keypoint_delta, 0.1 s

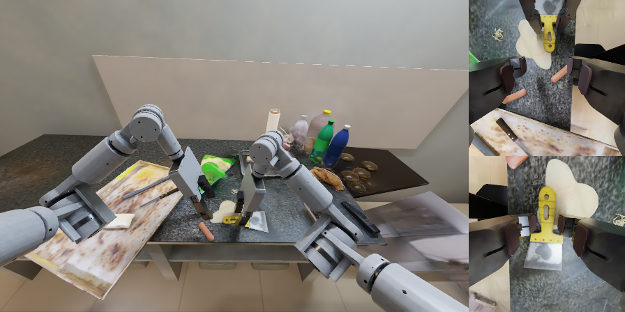R 43 695 437, -21 98 -1, -4 0 100, 58. L -88 614 442, 34 94 0, 0 0 -100, 102. Base. Camera 725, 2 60 80, 100 -4 0

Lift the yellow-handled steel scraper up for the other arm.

R500507500499500504499500495 L500500500500500505500500496 B500500500
